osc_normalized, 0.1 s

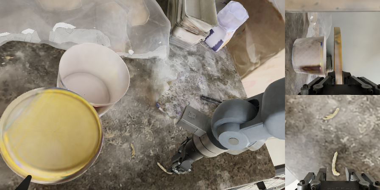R 280 -225 40, -4 -5 -100, 76 -65 0, 35. L 263 163 181, 84 -54 1, 0 0 100, 14. Camera 162 200 708, 41 -46 -79, -21 -89 41

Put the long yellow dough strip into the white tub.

[-0.003, -0.001, -0.003, 0.000, 0.000, 0.000, 0.30, 0.000, 0.000, 0.000, 0.000, 0.000, 0.000, 1.00]
